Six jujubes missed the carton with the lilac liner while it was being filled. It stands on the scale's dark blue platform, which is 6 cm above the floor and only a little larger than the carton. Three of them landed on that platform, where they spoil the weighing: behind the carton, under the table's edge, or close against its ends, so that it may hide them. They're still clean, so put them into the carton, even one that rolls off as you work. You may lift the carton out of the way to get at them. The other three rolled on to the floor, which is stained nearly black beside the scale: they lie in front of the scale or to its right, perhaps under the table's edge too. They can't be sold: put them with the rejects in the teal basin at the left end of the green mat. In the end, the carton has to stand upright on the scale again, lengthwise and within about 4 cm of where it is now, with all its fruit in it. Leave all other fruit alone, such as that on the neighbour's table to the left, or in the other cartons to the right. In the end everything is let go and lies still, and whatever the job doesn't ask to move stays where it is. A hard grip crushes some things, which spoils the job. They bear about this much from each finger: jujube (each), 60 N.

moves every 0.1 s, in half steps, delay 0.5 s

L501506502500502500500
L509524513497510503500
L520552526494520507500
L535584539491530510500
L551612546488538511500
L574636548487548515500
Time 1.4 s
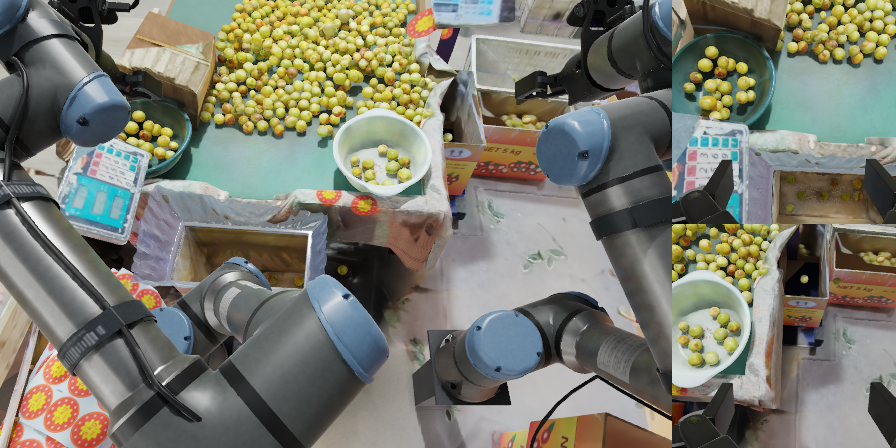C560 R597632388500586551600500500088 L414636389500587549600501498087

L596658542486556519500
L621674528486562521500
L641686509485564523500
L655692482487568525500
L658692449490572528500
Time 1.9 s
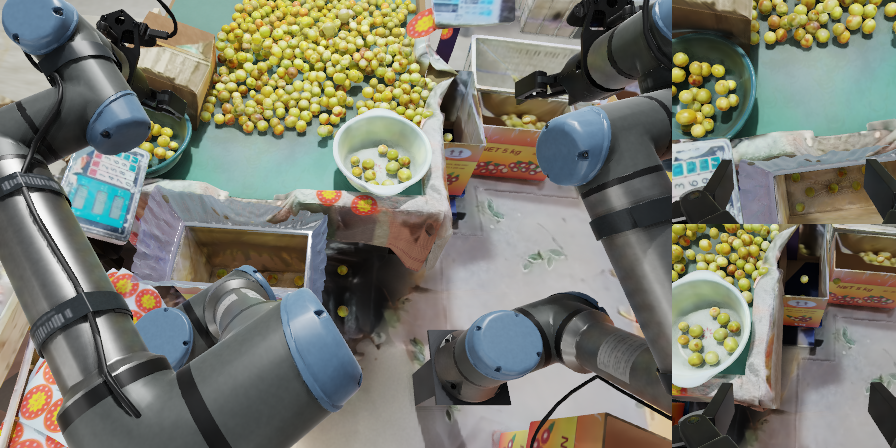C560 R597632388500586551600500500088 L421652396504590543597507478087

L655684417492574529500
L642672389492572529500
L623656369494570527500
L599638356497566526500
L573616354499562525500
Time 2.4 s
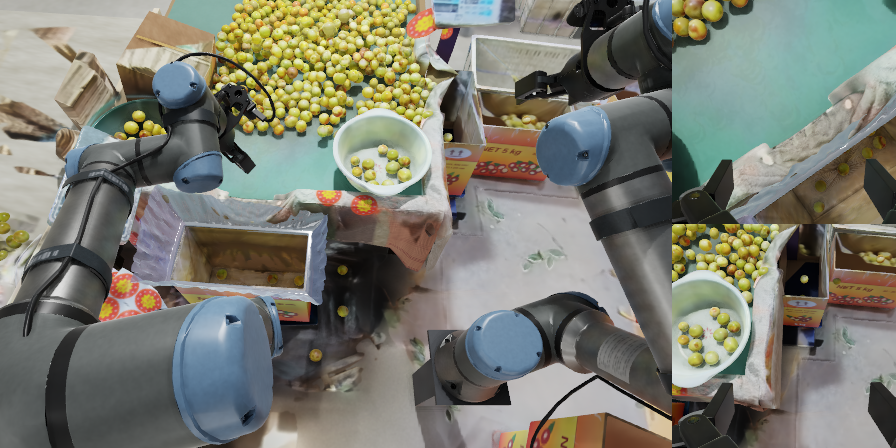C560 R597632388500586551600500500088 L451693399506595531572517432087

L548594360500556523500
L527572375501550519500
L513554396502540515500
L505536424501530513500
L500520454502518509500
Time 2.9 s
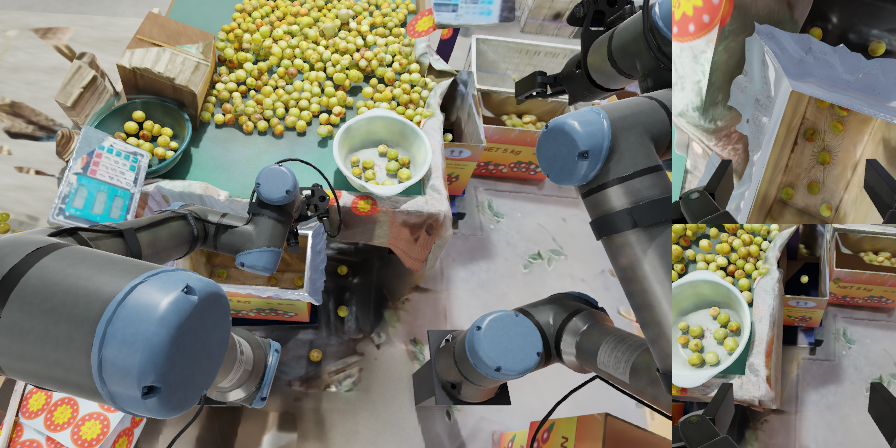C560 R597632388500586551600500500088 L480730371500597525520524405087

L501508482501508504500
L499502496
hold
hold
hold
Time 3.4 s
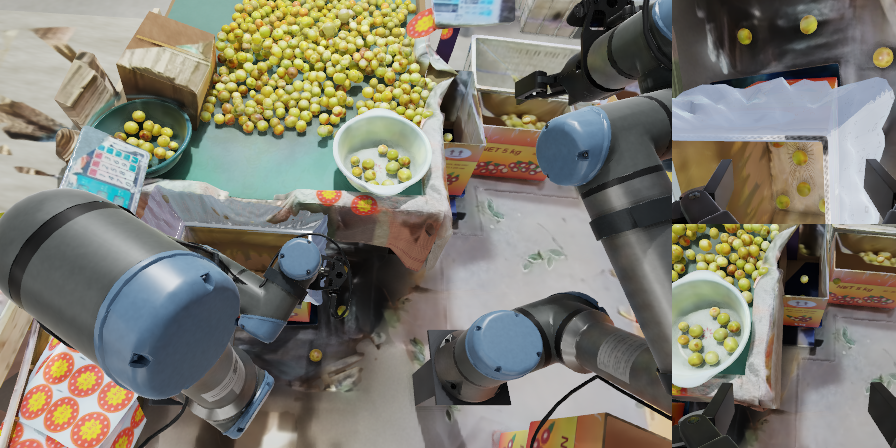C560 R597632388500586551600500500088 L485744347495596526484525405087

L504502501
L510510501498504501500
L522524504497506503500
L532540503496512507500
L541558501495514509500
L547574497493516510500
L548592491493518510500
L549608481492520512500
